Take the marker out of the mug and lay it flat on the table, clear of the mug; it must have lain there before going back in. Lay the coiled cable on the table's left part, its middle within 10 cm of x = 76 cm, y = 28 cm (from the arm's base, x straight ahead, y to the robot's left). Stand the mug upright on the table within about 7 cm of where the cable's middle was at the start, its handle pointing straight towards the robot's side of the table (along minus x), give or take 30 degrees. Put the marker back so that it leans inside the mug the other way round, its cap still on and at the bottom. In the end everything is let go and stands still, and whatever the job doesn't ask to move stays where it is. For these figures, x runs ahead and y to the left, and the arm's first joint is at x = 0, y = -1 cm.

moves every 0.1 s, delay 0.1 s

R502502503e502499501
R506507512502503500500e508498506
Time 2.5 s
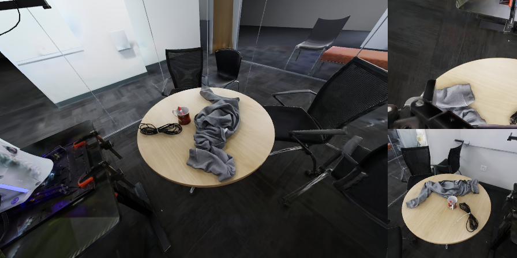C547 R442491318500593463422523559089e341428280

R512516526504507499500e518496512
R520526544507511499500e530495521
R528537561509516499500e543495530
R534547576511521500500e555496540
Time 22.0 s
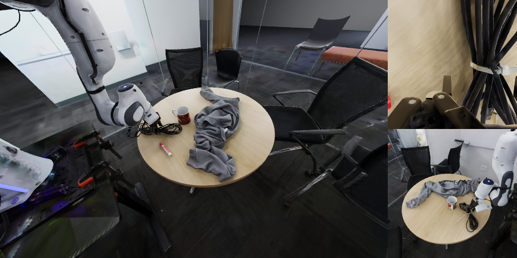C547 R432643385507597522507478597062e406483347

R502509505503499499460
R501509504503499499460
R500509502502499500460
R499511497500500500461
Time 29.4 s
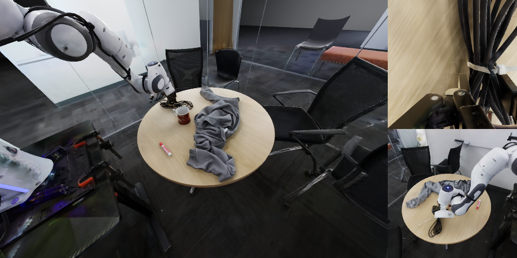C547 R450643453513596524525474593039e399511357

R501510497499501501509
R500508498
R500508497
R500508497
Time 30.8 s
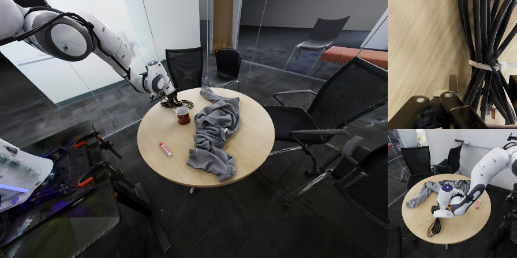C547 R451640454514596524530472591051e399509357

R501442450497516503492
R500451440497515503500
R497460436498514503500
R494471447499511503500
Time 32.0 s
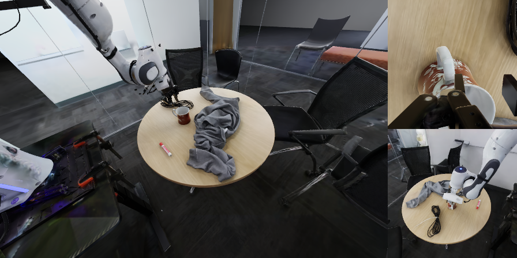C547 R458619422517597517558477578042e399476349

R494476459502508502500
R494478464502507501500
R493479467502507501500
R493481471502506501500
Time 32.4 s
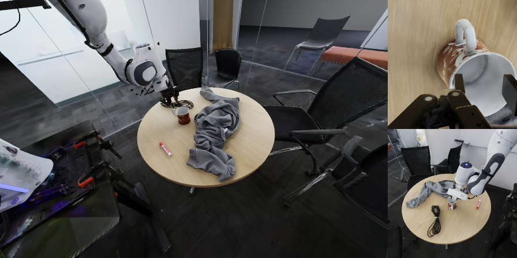C547 R459616411517597516563477574042e400469345

R493482475502505501500
R493483478502505501500
R493484484502504501500
R493485486502503500500
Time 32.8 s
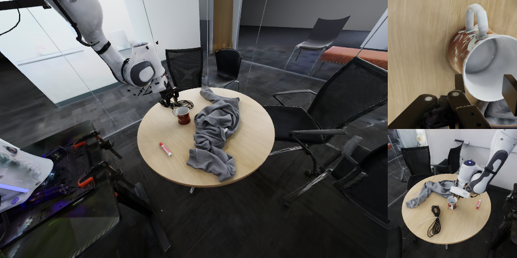C547 R459614406516597515566478572042e399466342

R494485487502503500500
R494486486502503500500
R495486485502504500500
R495486486503503500500
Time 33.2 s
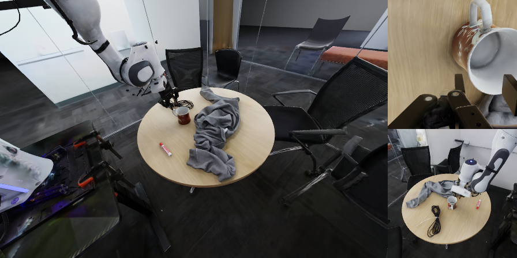C547 R459613403517598515567478570042e399465341

R494487489503503500500
R493487491502502500500
R493488494
R493488495
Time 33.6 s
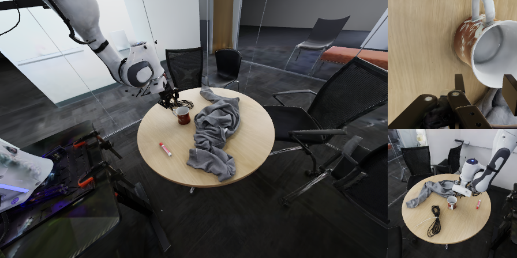C547 R460613401517597515568478569042e399464340

R493488495
R493489495
R493490495
R494492496
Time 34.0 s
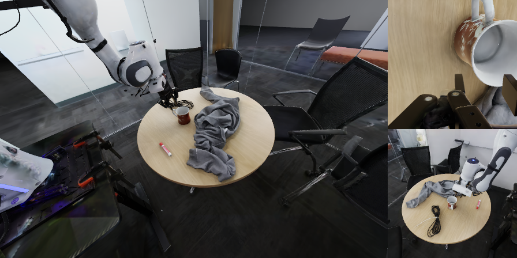C547 R459611401517597515569477569042e399463340

R496495498
R498499500
hold
R501503502
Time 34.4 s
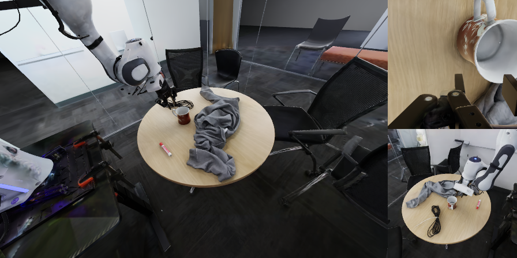C547 R458609400517597516569477568042e398460339

R502503502
R502503502
R502503502
R502503502
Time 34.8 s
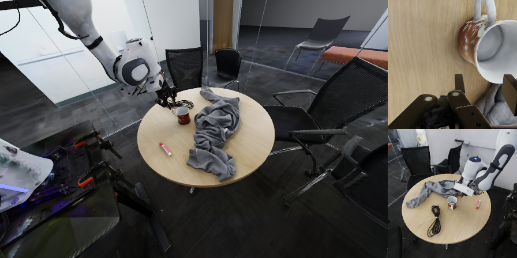C547 R457609400517597516570477568042e398460338

R502503502
R502503502
R502502502
R502502502
R503501502
R502501502
R502501501
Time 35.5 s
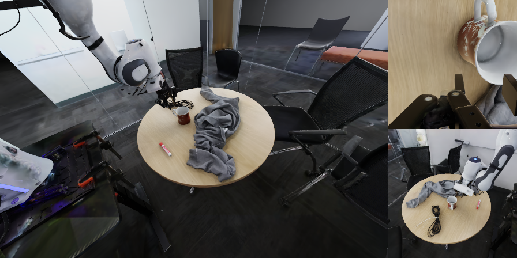C547 R458610400517597516569476568042e398461339

hold
hold
hold
hold
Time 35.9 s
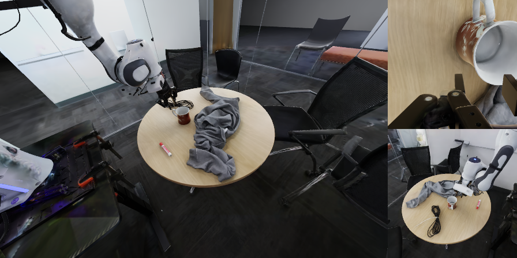C547 R458610400517597516569476568042e399462339

hold
R500505501
R501510502
R503524506
R505537509
R505532509
R506534510
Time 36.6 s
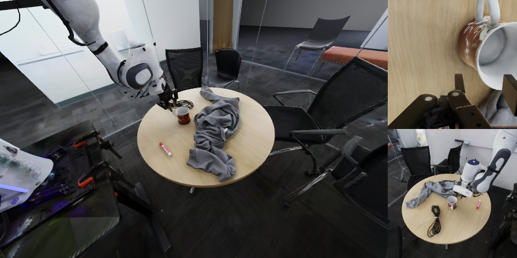C547 R459617401517597516569477569042e400466341

R506533510
R507534511
R507536511
R507532510
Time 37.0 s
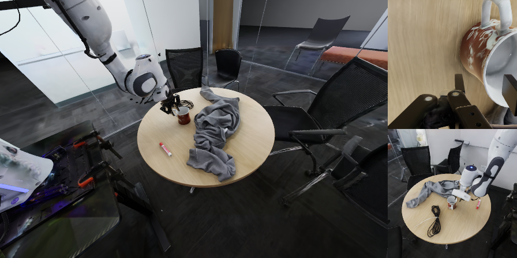C547 R460625402516597516569477569042e403474344

R506528509
R505518508
R504510506
R502503505
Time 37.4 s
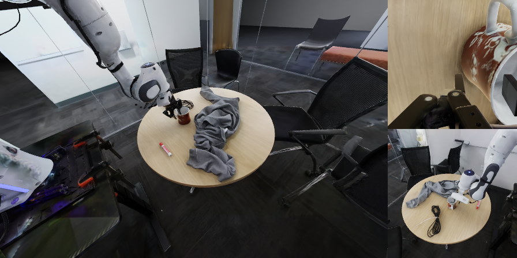C547 R461633404517597516569477569042e405481346

R501500503
R500499502
hold
R499500501501501501460
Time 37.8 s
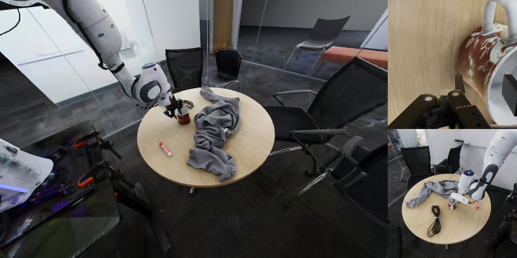C547 R462633405517597516569477569042e405482347

R498500501500500501460
R499500500500499500461
R500500499500499500471
R500500499500499500481
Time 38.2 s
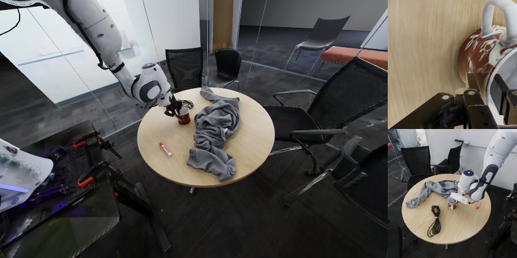C547 R461633405517597516570477568015e405482347

R500500499500499500491
R500500499500499500495
R500500499500499500495
R500500499500499500495
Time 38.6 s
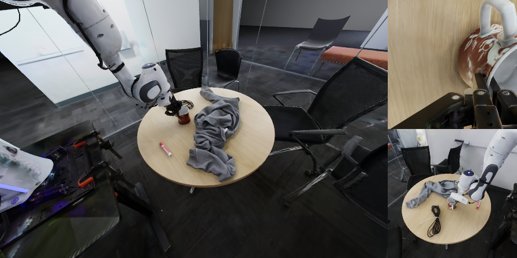C547 R461633405517597517570476568006e405482347

hold
hold
hold
hold
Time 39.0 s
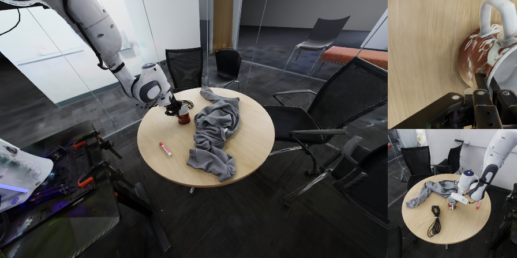C547 R462633405517597517569476569006e405481346

R500494499
R500487499
R497476496500497500495
R493466494500493500495
R486464489500487500495
R480465484500481500495
R475472479500476500495
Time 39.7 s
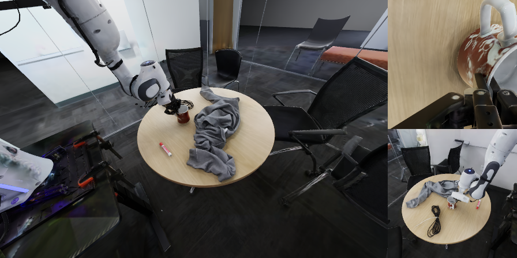C547 R461629404515597518563476574006e406478344

R472479476500473500495
R471484475500472500495
R471486475500472500495
R471486476500472500495
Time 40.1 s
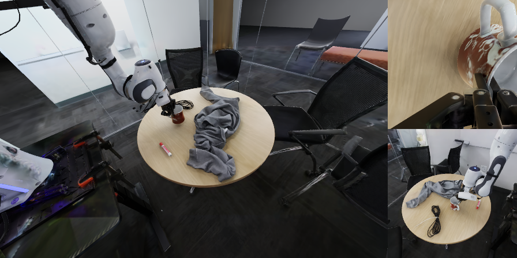C547 R453627398509597522539477589006e410473336

R472485477500471499495
R473484478500471499495
R473484478500471499495
R473485478500471499495
